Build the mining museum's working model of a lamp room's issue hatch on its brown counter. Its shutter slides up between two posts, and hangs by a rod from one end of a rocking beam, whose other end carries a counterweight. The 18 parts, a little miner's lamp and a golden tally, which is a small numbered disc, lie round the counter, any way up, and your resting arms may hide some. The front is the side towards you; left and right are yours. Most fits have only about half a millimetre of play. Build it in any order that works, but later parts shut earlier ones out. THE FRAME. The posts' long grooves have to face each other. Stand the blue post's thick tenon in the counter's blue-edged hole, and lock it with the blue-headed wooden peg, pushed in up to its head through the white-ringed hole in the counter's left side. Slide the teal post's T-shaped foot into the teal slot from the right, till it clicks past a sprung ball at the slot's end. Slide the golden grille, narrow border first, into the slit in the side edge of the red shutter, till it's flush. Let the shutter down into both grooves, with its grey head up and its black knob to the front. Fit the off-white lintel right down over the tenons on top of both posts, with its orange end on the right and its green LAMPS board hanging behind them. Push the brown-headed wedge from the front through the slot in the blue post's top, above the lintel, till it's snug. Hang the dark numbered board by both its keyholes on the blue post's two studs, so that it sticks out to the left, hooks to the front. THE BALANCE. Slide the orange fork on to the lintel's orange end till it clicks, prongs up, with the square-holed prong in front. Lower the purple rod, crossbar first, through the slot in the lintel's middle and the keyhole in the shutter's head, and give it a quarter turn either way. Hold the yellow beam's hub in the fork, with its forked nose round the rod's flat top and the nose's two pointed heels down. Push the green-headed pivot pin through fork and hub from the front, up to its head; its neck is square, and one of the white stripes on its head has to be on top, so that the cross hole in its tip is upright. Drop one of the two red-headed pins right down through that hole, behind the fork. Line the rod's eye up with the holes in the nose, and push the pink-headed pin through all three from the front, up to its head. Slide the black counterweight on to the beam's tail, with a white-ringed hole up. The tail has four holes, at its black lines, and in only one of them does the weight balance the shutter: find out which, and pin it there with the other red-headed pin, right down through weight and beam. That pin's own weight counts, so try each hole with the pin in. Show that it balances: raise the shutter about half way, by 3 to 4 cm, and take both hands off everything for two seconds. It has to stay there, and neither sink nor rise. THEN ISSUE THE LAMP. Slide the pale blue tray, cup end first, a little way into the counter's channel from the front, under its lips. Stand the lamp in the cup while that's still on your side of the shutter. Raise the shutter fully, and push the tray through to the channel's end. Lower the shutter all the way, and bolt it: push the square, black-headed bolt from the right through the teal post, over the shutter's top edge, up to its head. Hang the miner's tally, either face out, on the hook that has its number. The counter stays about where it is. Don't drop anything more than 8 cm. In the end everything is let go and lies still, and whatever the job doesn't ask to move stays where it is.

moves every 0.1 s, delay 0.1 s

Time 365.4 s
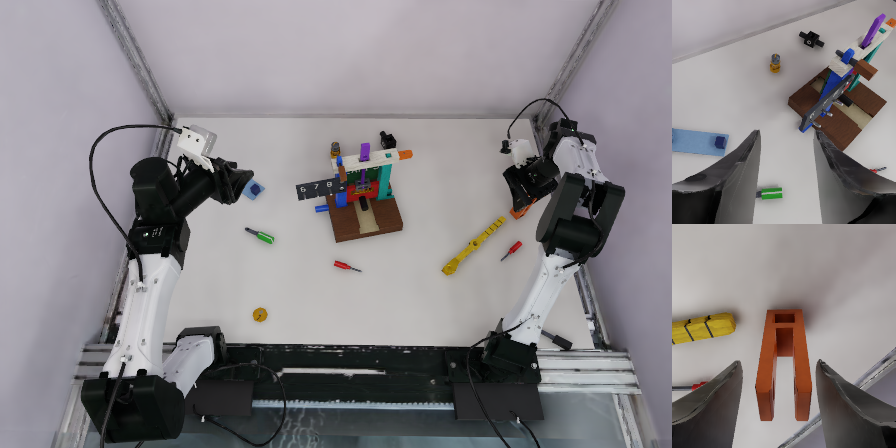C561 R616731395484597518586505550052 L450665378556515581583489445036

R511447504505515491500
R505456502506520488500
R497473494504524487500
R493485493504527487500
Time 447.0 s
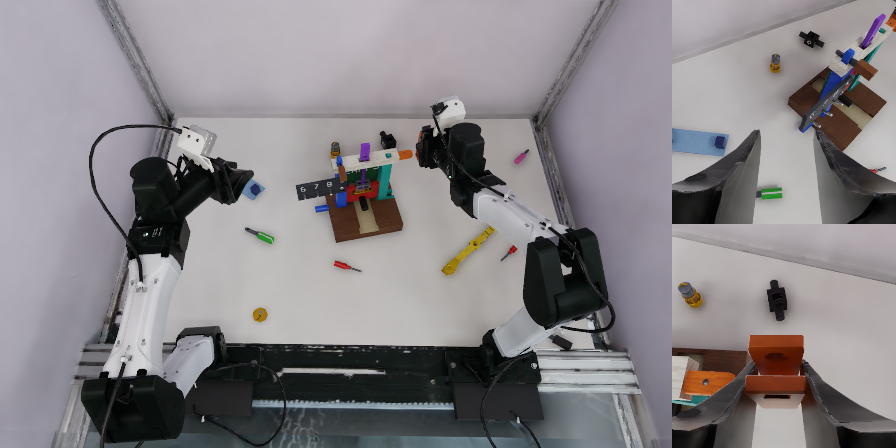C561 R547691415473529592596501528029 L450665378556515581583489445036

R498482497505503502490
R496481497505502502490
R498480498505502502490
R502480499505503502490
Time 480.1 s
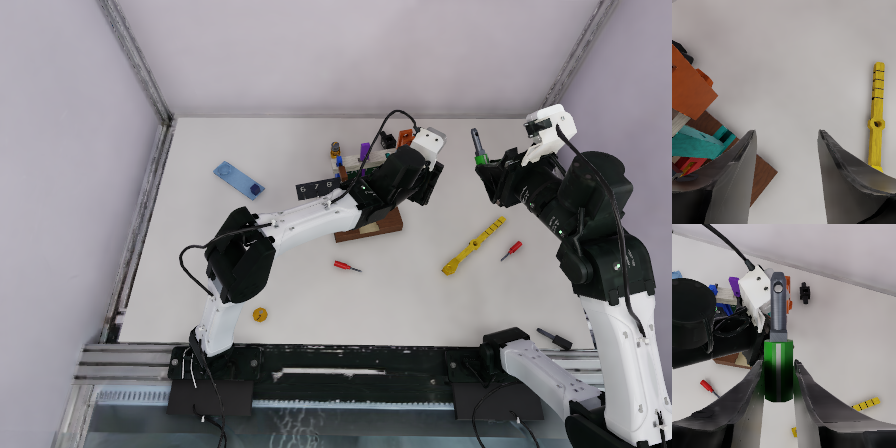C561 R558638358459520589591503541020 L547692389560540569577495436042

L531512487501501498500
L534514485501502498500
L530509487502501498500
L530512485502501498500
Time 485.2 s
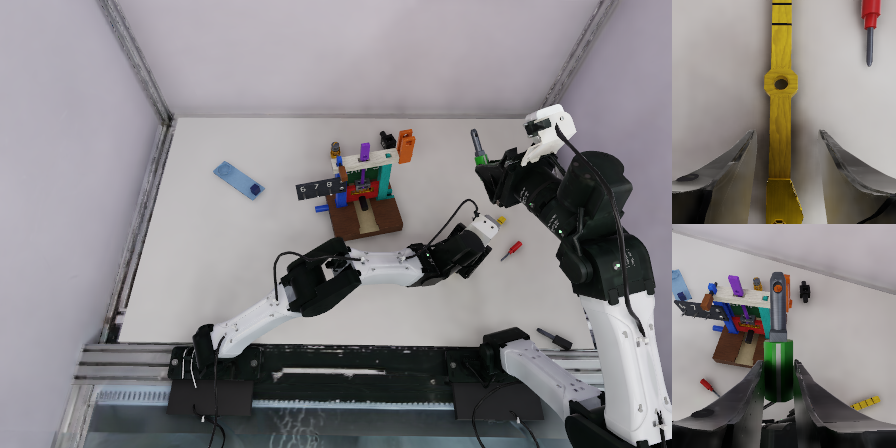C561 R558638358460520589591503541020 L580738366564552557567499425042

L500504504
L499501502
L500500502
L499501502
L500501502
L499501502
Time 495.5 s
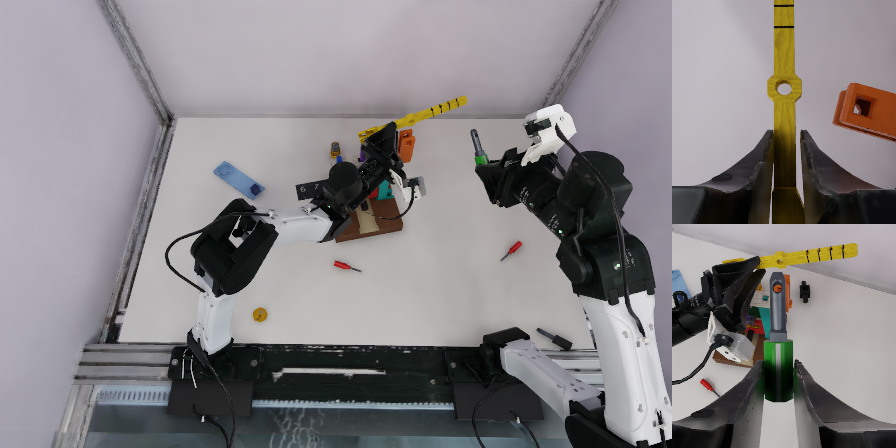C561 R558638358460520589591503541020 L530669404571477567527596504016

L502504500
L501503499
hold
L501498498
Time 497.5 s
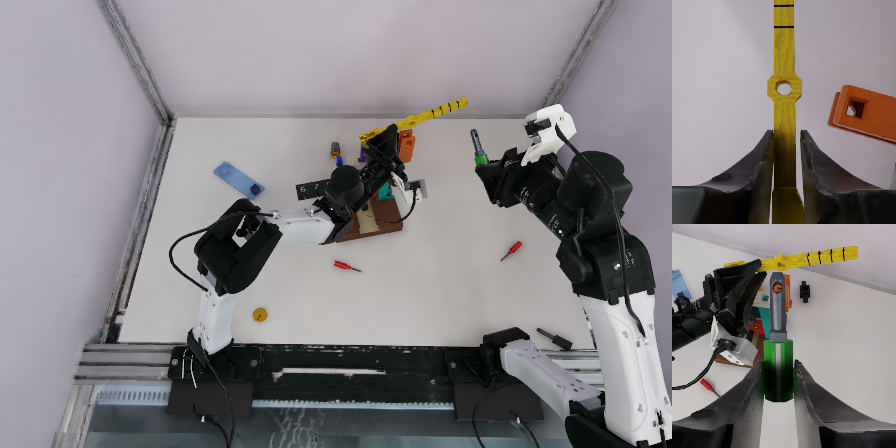C561 R558638358460520589591503541020 L530669403570475567528596506016

L500508501
L500507501
L500507501
L500507501
L500507501
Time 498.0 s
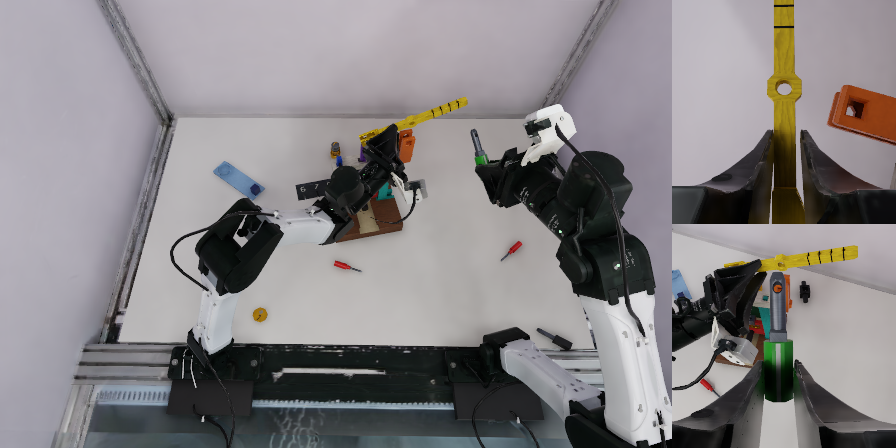C561 R558638358460520589591503541020 L531670404570475567528596506016

L500507501
L500505500
L499503500
hold
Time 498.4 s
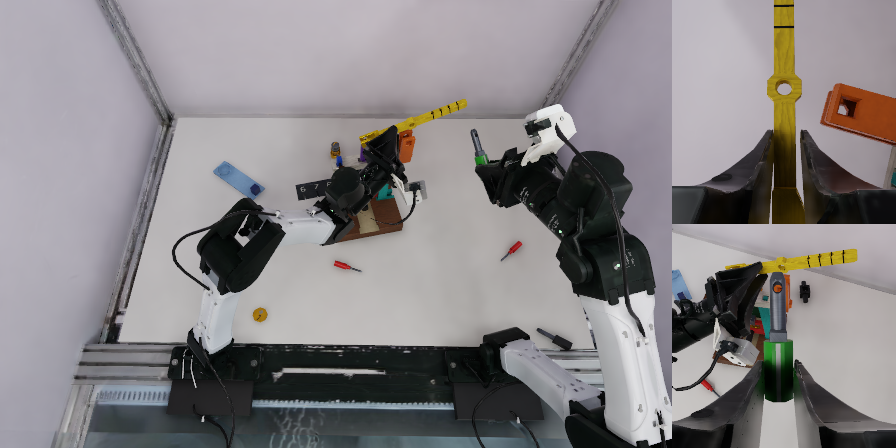C561 R558638358460520589591503541020 L531671404570476567527596506016

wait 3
L498501501
L497502502
L497504502
L498506502
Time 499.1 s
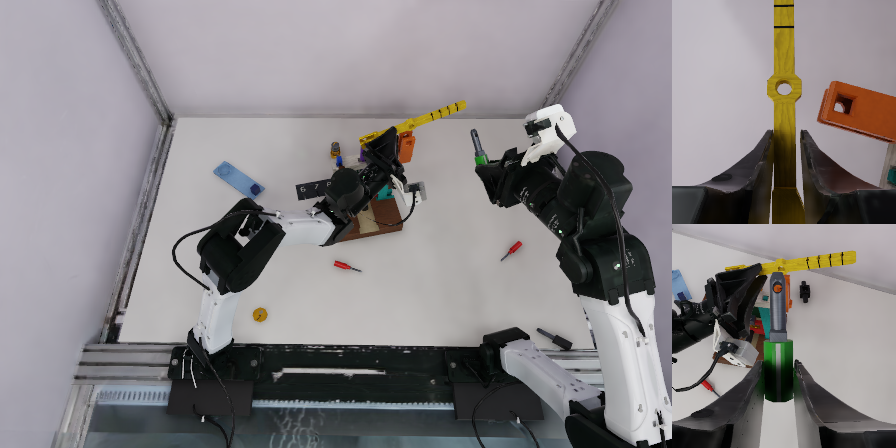C561 R558638358460520589591503541020 L530672404570476567527596506016

L498508502
L498509503
L498509502
L497507502
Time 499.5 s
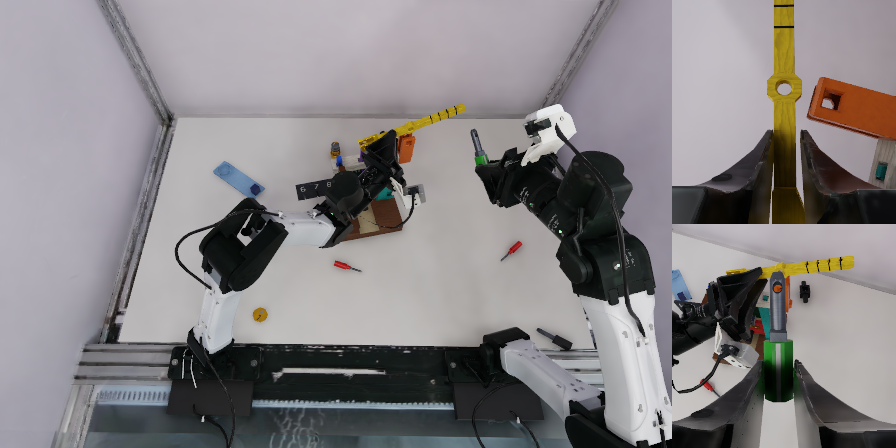C561 R558638358460520589591503541020 L530674404570476567527596506016

L497507502
L497507502
L497507503
L497507503
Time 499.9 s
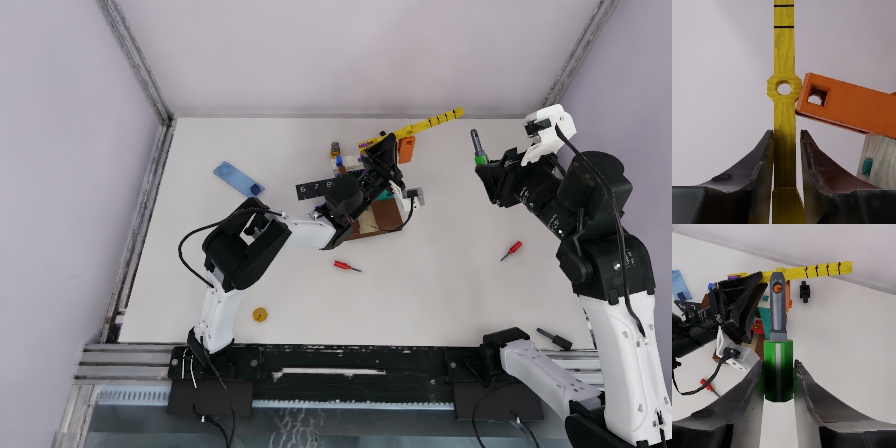C561 R558638358460520589591503541020 L530677403570476567527596506016

L497507503
L497508503
L497508503
L497508503
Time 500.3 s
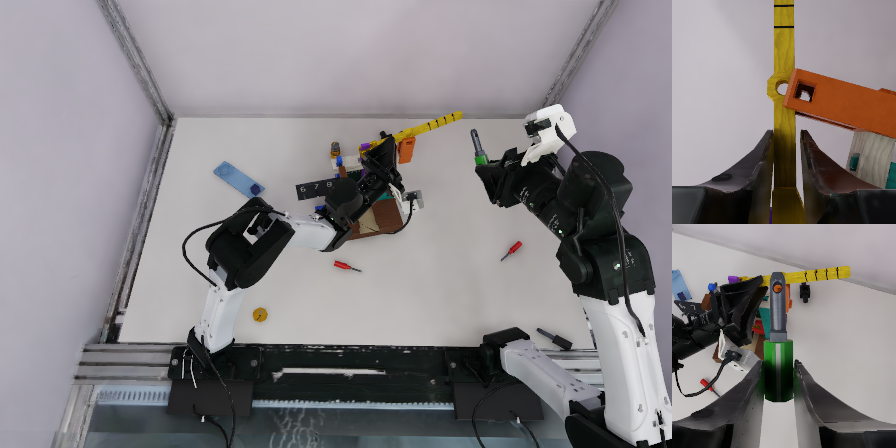C561 R558638358460520589591503541020 L530680403570476567527596506016

L497508503
L497508503
L497507503
L497504504
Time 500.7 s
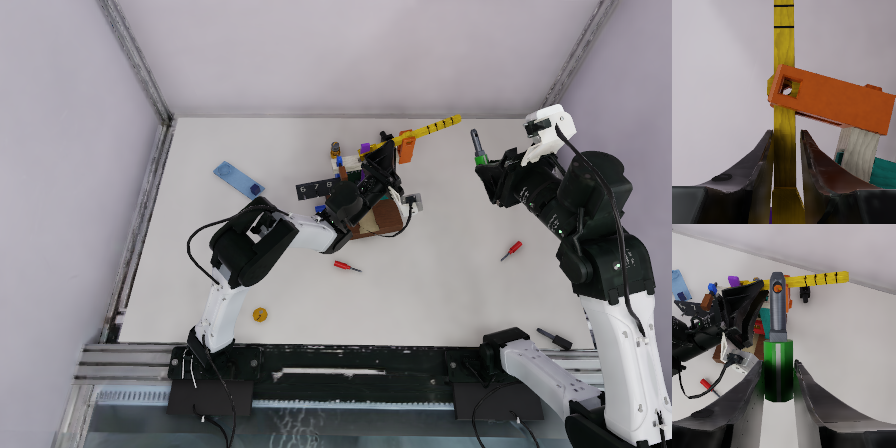C561 R558638358460520589591503541020 L530682403570476567527596506016

L497501503
L497499503
L497499503
L497500504
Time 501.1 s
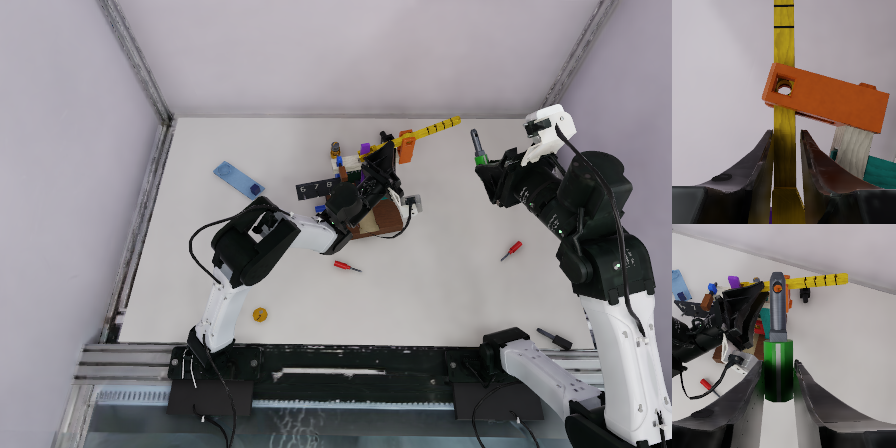C561 R558638358460520589591503541020 L530683403570476567527596506016

L497500503
L498500502
hold
R498509509495502500490
R496518518490505500490
R491527527485506499490
R489535531482507498490
R487540531481507497490
R488541526482507497490
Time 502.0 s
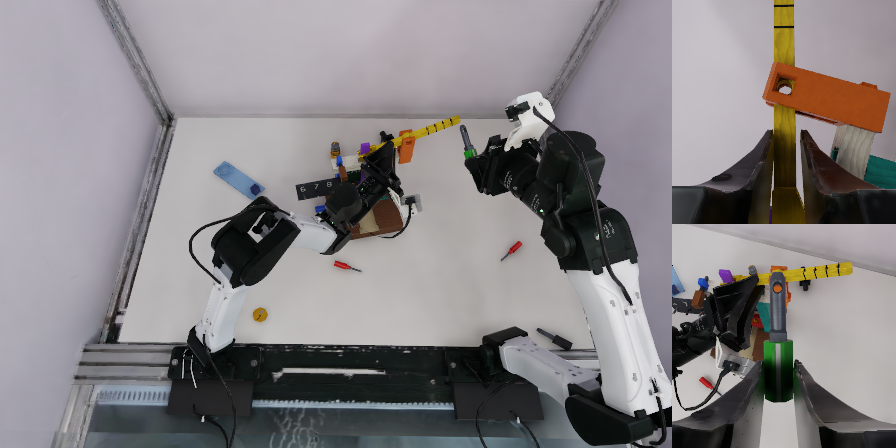C561 R554648369464535586593507536020 L530683403570476567527596506016

R489536521484507497490
R488532520485507497490
R492522513489506497490
R491527512489506496490
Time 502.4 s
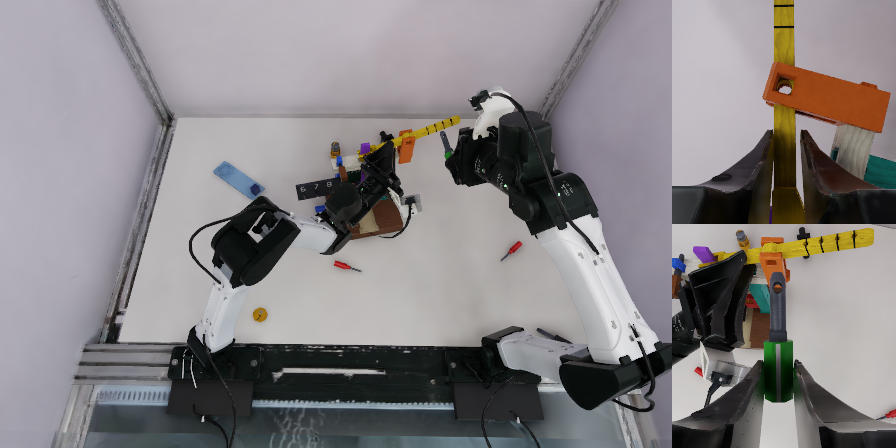C561 R550657375469548582595509531020 L530683403570476567527596506016

R490530511489506495490
R487534514488506495490
R490529511489505496490
R492528508490504495490
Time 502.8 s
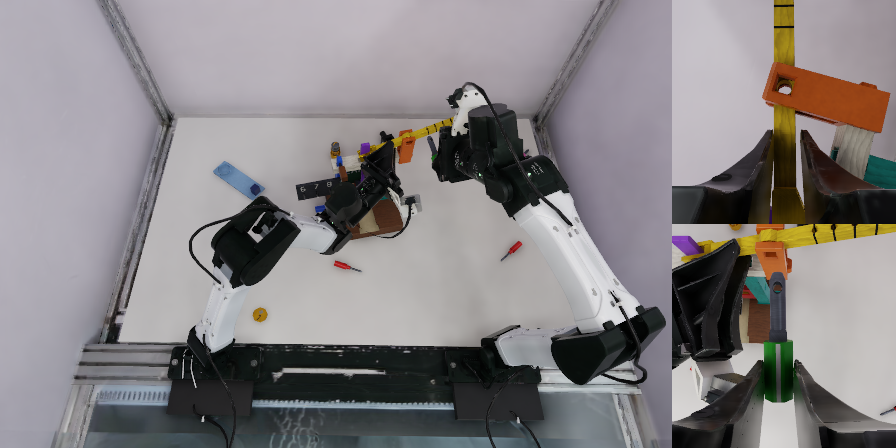C561 R546666381473558577596508527020 L530683403570476567527596506016

R493522504492504495490
R491519504493503496490
R491520503493502496490
R494519502493503496490
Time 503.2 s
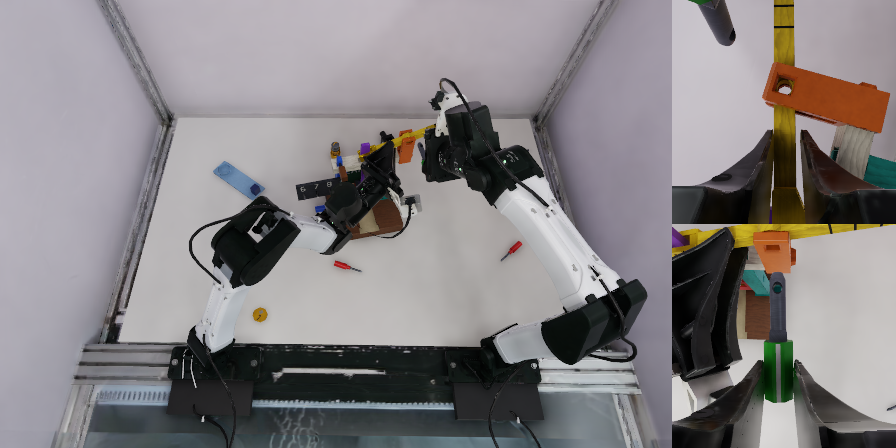C561 R542674384477565572597506525020 L530683403570476567527596506016

R497513500495503496490
R498508500496502497490
R498506501497502497490
R498507502497502497490
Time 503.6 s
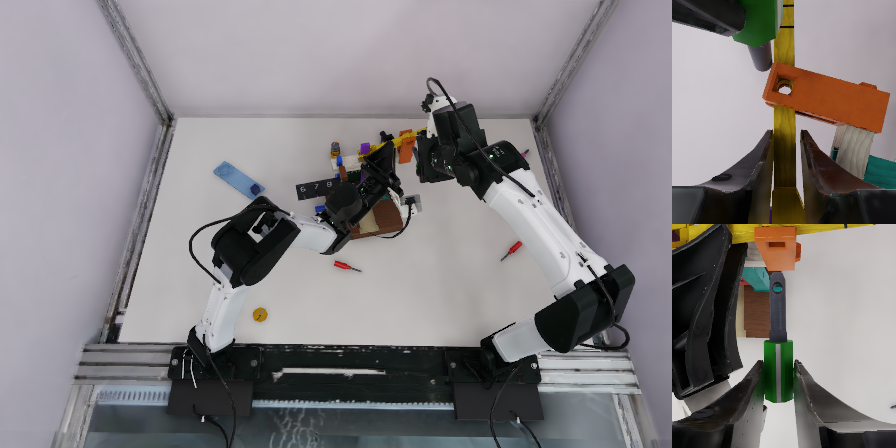C561 R541677385479568570597505524020 L530683403570476567527596506016

R498509502497502497490
R498510502496502497490
R498507502497502498490
R498504500498502498490
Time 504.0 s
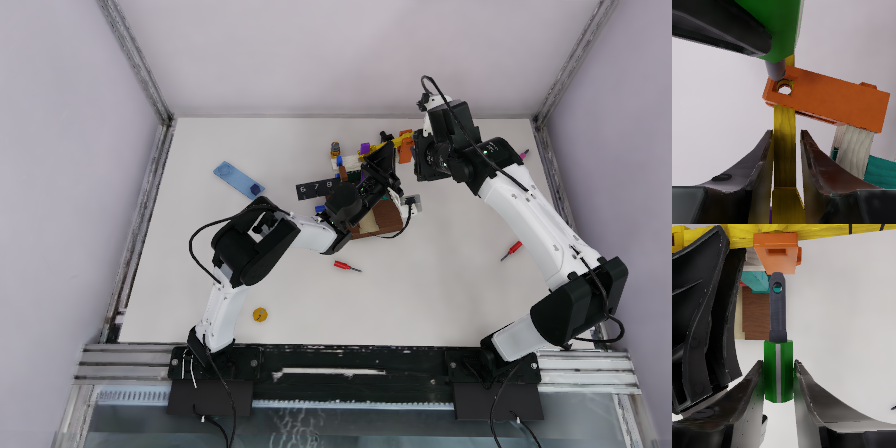C561 R540679387480570569597504524020 L530683403570476567527596506016

R500503498498502498490
R500502497
R500502497
R501503496
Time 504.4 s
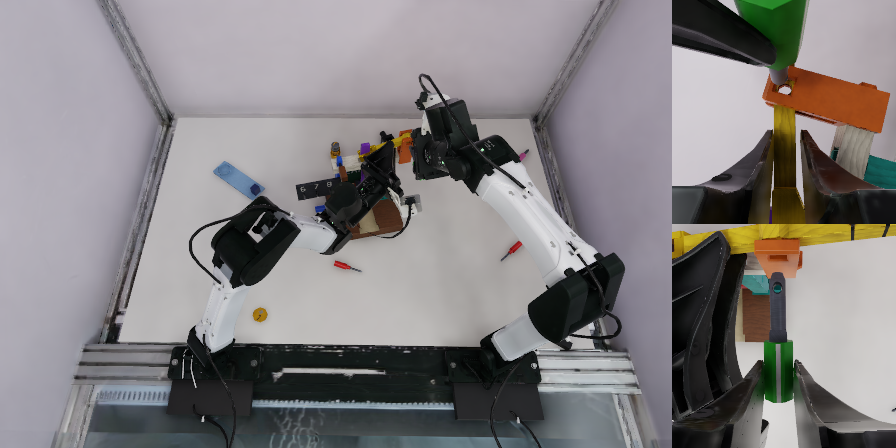C561 R540680388480570569597504523020 L530683403570476567527596506016

R501503496
R501503496
R501502497
R501502498
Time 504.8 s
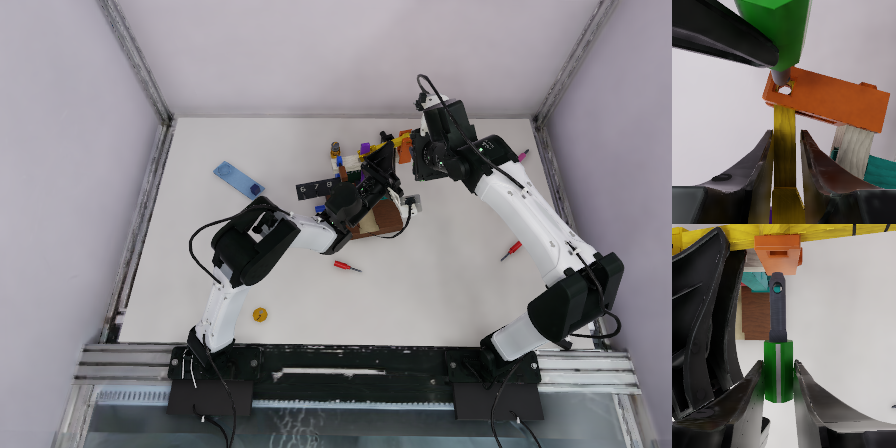C561 R540680387482571568597503522020 L530683403570476567527596506016

hold
hold
hold
hold
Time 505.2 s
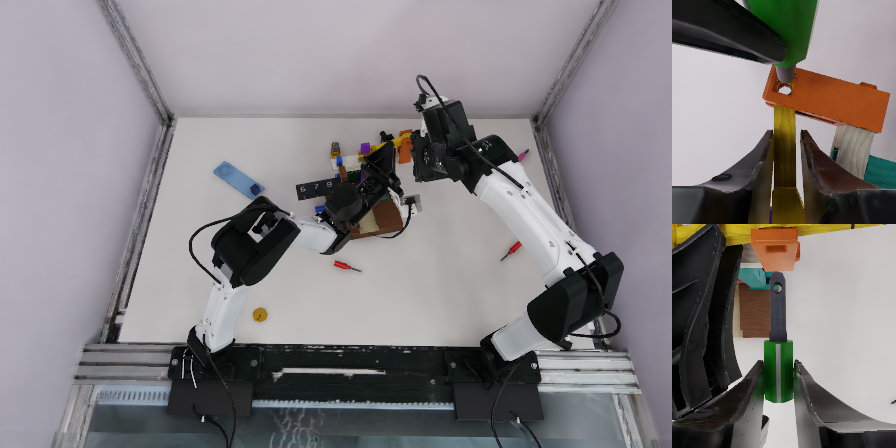C561 R540680387483571568598503522020 L530683403570476567527596506016

R499499504
R500499507
R500499507
R500500507
R499500506501499500490
R499499507
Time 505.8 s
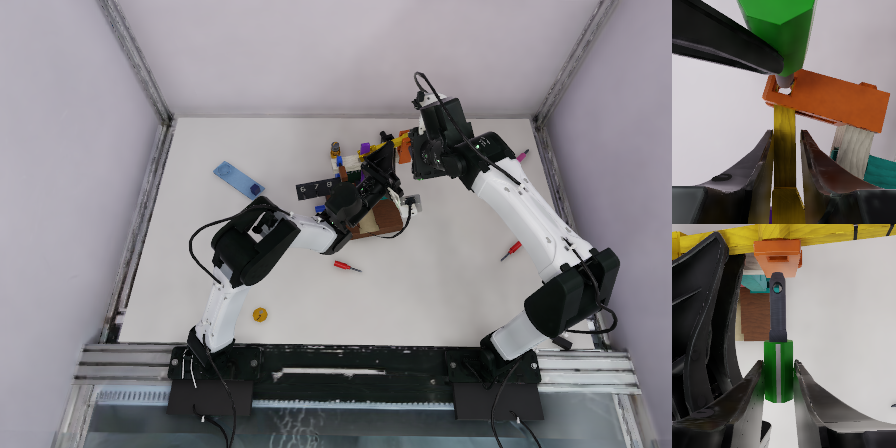C561 R539680389483571568598503522020 L530683403570476567527596506016

R500500506
R500499507
R500498508
R500497507
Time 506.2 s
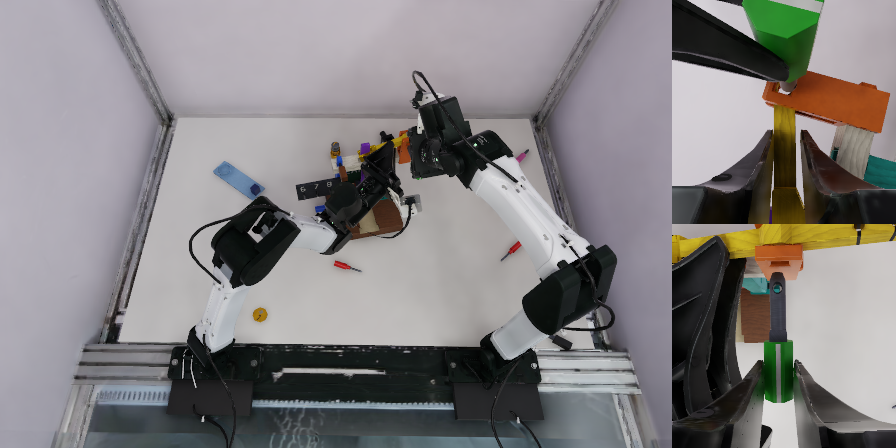C561 R539681389483572567598503522020 L530683403570476567527596506016

R500497506
R501498505
R501498504
R501498504
R502498504
R501498504
R501498504
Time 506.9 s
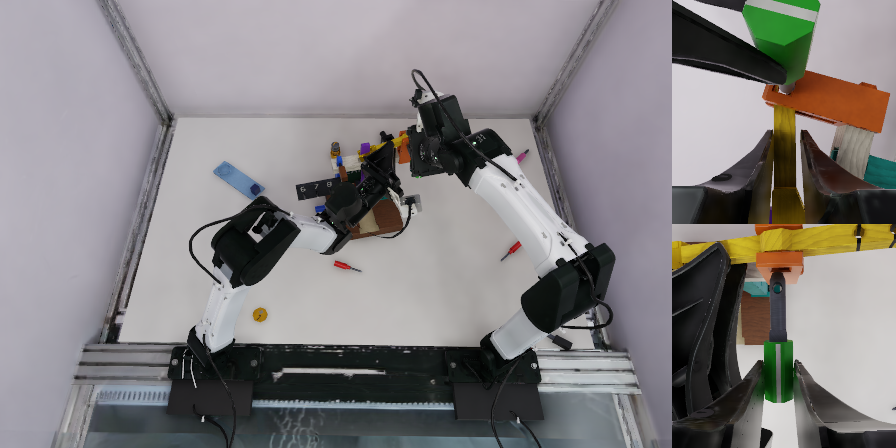C561 R539681390483572568598503522020 L530683403570476567527596506016

R499498503
R498499501
hold
hold
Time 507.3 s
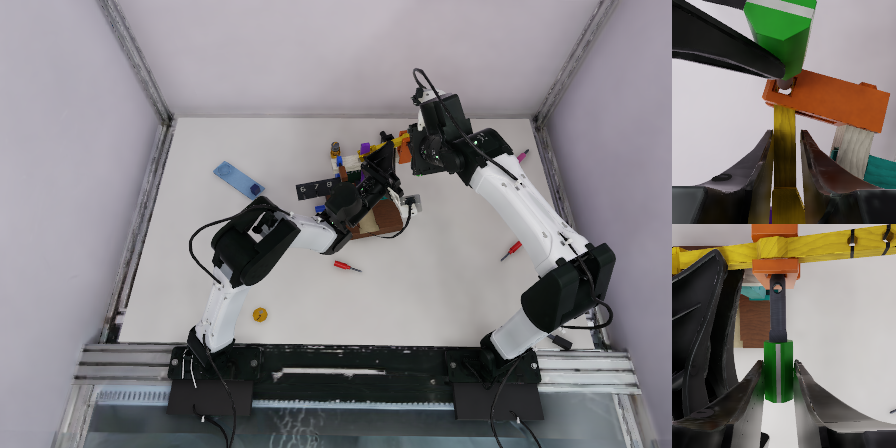C561 R539680391483571568597503522020 L530683403570476567527596506016

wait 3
R500500501
R500500502
R500500504499500499490
R500500504
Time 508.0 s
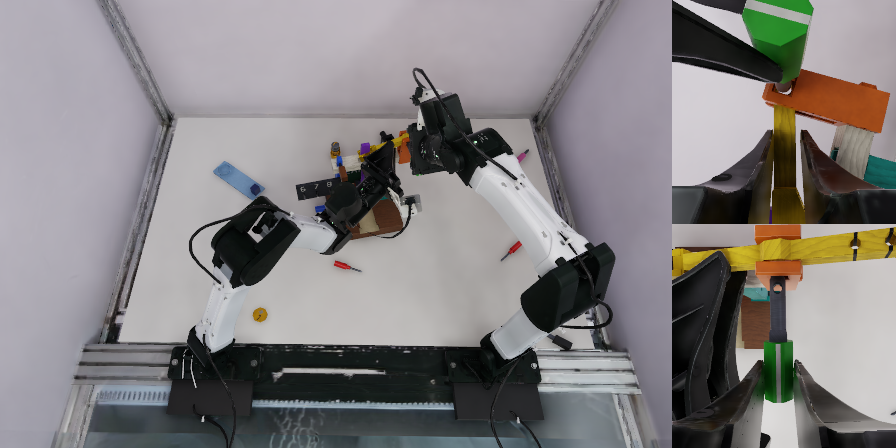C561 R539680391482571568597503523020 L530683403570476567527596506016

R500500506
R500501506
R501501504
R500501505
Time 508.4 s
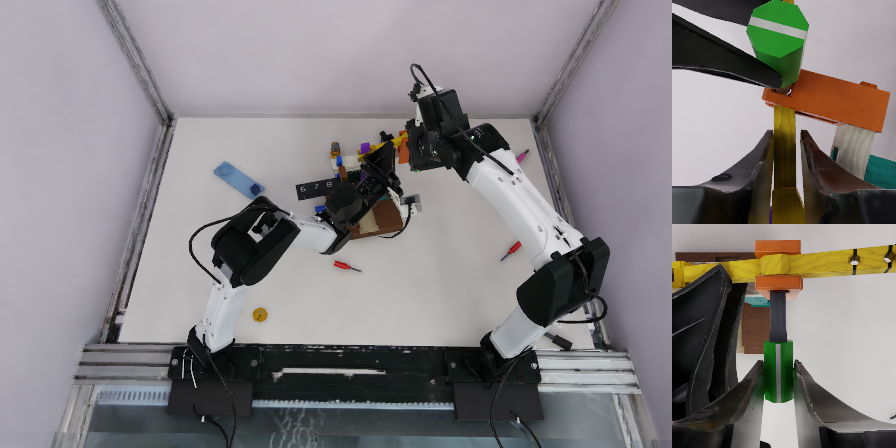C561 R538680394482571568597503523020 L530683404570476567527596506016

R499500505
R499500505
R499500505
R499500505
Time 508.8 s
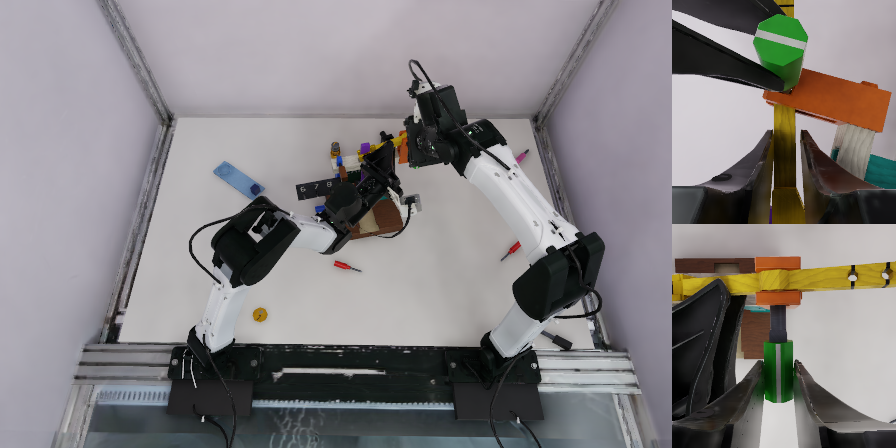C561 R538680396482571569597502522020 L530683404570476567527596506016

R500501504
R500501505
R500500505
R500500505
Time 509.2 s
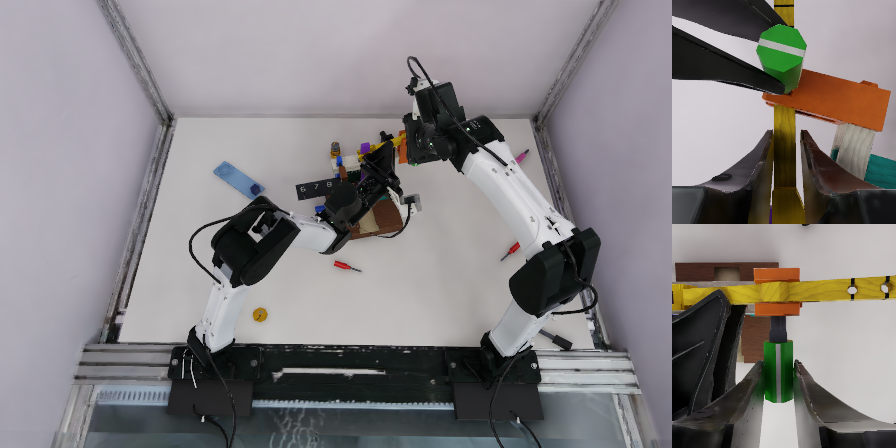C561 R537680398482571568597502523020 L530683404570476567527596506016

R499500506
R500500505
R500500504
R500500505
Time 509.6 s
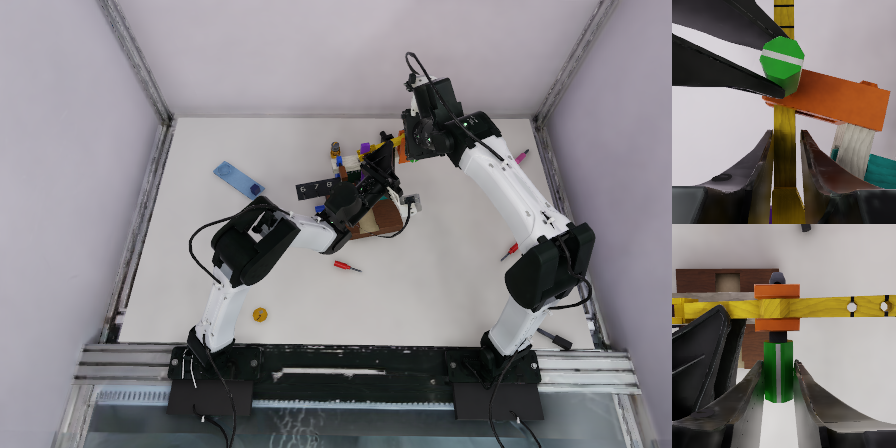C561 R537680401482571568597502523020 L530683404570476567527596506016

R500500505
R500500504
R500499503
R501499503500501500490
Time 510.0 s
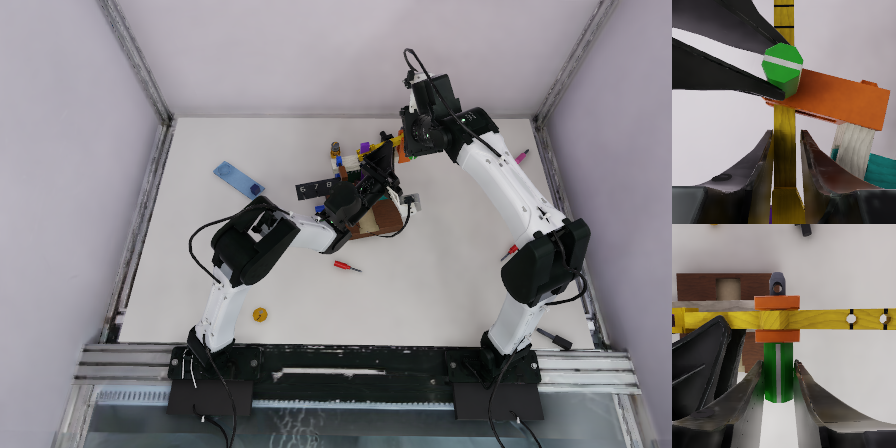C561 R536680402482571568597503523020 L529683404570476568527596506016

R501499503
R501499502
R501499502
R501499502
R501499502
R501499502
R501499502
R501499502
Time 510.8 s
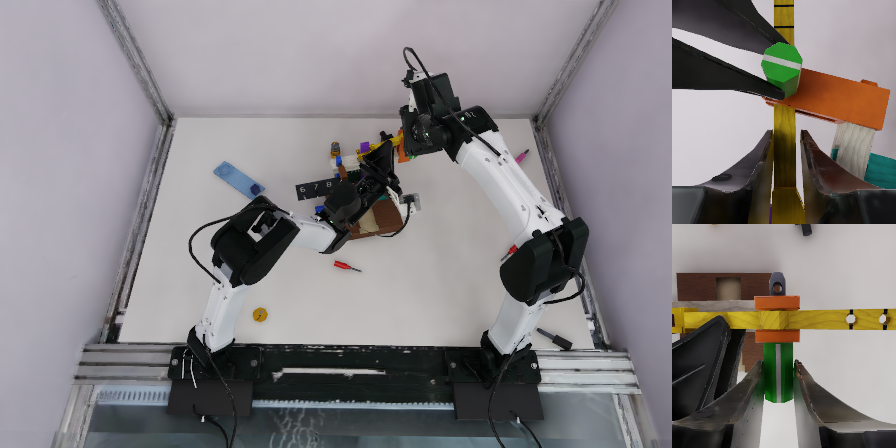C561 R536680402482571568597502523020 L529683404569476568527596506016

R501499502
R501499502
R501499502
R501499502
R501499502
R501499502
R501499502
R501499502
R501499502
R501499502
R501499502
R501499502
R501499501
R501499501
R501499501
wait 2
L500500500500500500523
L500500500500500500523
L500501500500500500521
R498499498
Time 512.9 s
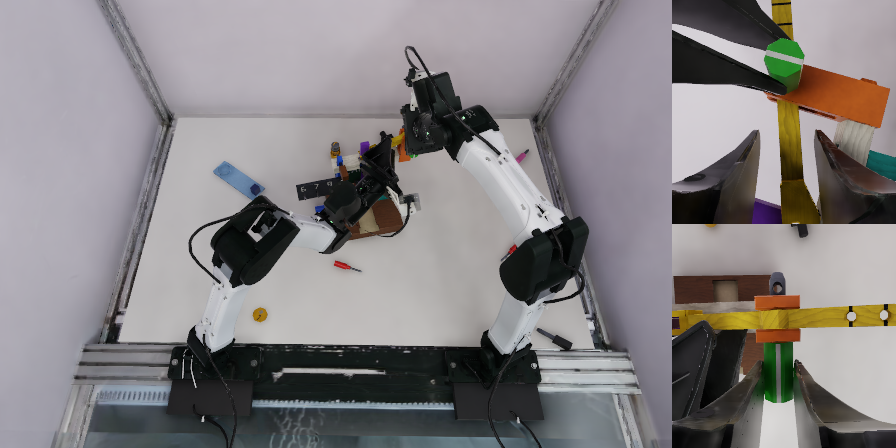C561 R537680403483571568598502522020 L529683404570476568527596506037

R498499499
R498499499
R498499499
R498499499
R498499499
R498499499
R498499499
R498499499
R498499499
R498499499
hold
R500500500500499500523
R501500500500500500523
R500500500499500500521
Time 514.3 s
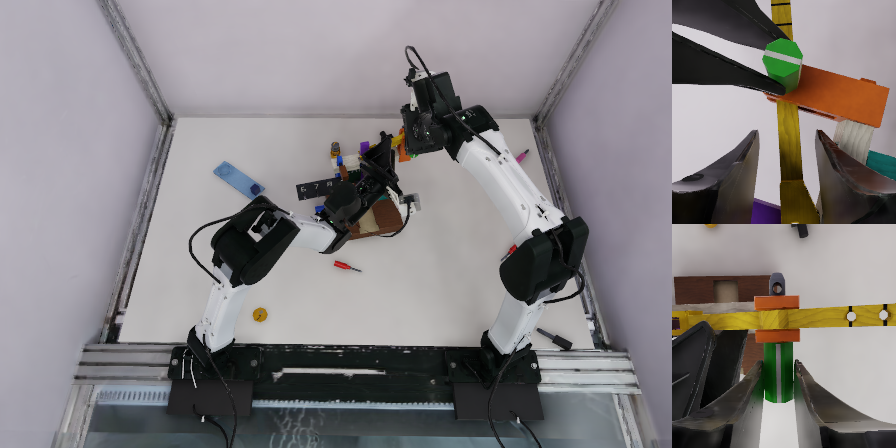C561 R536679405483569570598503521040 L529683404570476568527596506038

R501505494496499499500
R501508491495499499500
R502513490493499498500
R502514489493499498500
